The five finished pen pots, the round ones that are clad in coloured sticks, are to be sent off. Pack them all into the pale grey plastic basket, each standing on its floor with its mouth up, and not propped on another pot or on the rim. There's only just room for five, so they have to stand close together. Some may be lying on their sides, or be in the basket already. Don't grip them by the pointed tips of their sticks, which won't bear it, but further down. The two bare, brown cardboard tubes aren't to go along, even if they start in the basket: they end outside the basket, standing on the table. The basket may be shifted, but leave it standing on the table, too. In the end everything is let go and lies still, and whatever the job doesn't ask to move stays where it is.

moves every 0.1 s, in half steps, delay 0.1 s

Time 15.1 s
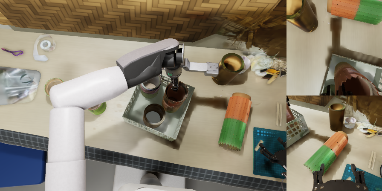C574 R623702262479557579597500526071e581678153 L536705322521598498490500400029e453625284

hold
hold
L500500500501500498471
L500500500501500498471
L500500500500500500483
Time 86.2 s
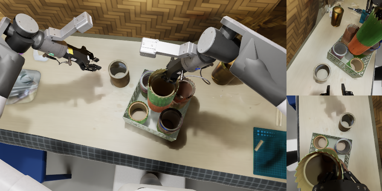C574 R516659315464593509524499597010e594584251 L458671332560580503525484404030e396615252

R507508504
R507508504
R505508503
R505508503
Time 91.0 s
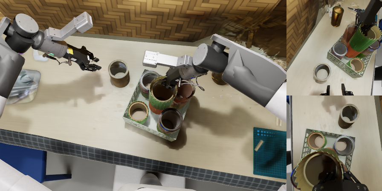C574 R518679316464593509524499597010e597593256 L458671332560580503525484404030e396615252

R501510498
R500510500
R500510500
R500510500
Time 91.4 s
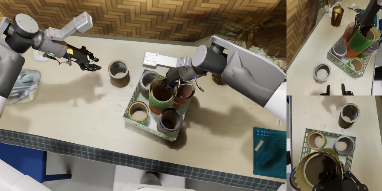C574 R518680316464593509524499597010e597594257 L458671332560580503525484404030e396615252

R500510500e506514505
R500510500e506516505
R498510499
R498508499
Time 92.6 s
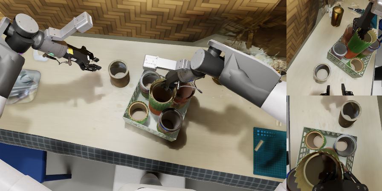C574 R518685316464593509524499597010e598598258 L458671332560580503525484404030e396615252

R500512500
R500512500
R498510499
R498510499
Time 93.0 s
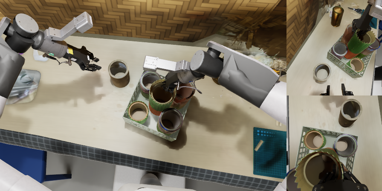C574 R518687316464593509524499597010e598599258 L458671332560580503525484404030e396615252

R498510499
R500510500
R500510500
R500510500
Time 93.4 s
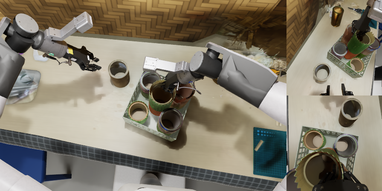C574 R518689316464593509524500597010e598599259 L458671332560580503525484404030e396615252

R500508500
R500508500
R498510499
R498512499
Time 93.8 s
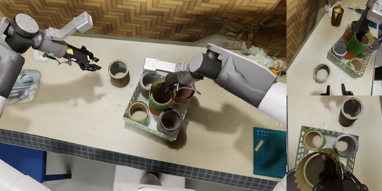C574 R518690316464593510524499597010e598600259 L458671332560580503525484404030e396615252

R498510499
R500510500
R500508500
R500508500
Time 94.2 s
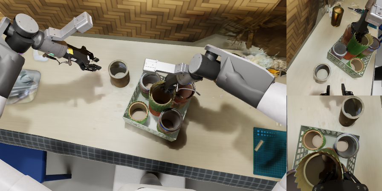C574 R518692316464593509524500597010e598601260 L458671332560580503525484404030e396615252

R499510502
R500510500e504514504
R500506500
hold
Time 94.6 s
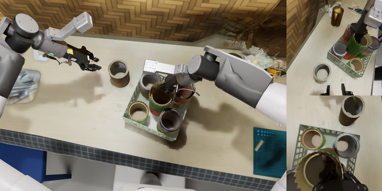C574 R518693316464593509524499597010e598602260 L458671332560580503525484404030e396615252

hold
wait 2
R498500499500500500521
R498500499500500500521
R500500500500500500517
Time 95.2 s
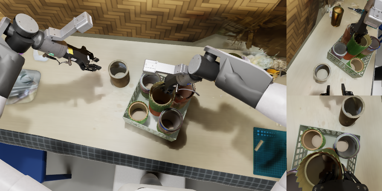C574 R518693316464593509524499597027e598603260 L458671332560580503525484404030e396615252

hold
hold
hold
hold
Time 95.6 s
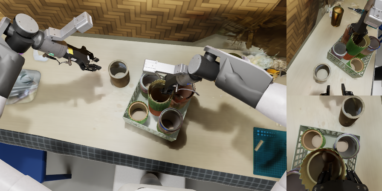C574 R518693316464593509524499597029e598602260 L458671332560580503525484404030e396615252

R500482500
R500464500
R499424502
R499396502
R504400487504500502540
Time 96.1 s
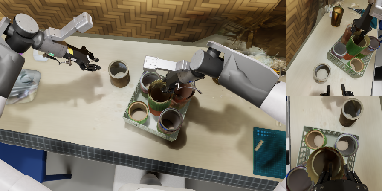C574 R518681315464593508524501597029e599598257 L458671332560580503525484404030e396615252

R513420471504500500540e533478465
R511458474500498500529e526496479
R499482493501498503510
hold
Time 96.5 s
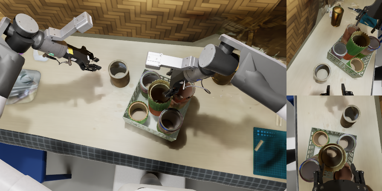C574 R520671311464593509524500597069e602594253 L458671332560580503525484404030e396615252

hold
hold
hold
hold
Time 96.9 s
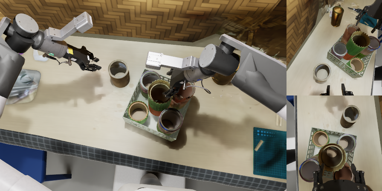C574 R520671311464593509523499597070e603594253 L458671332560580503525484404030e396615252

hold
hold
hold
hold
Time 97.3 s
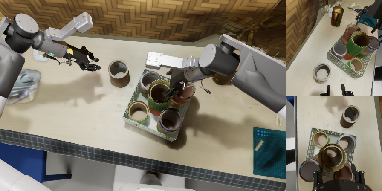C574 R520671312464593509523499597070e603594253 L458671332560580503525484404030e396615252

hold
hold
hold
hold
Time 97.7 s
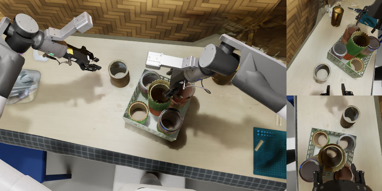C574 R520671312464593509523499597070e603594253 L458671332560580503525484404030e396615252

done
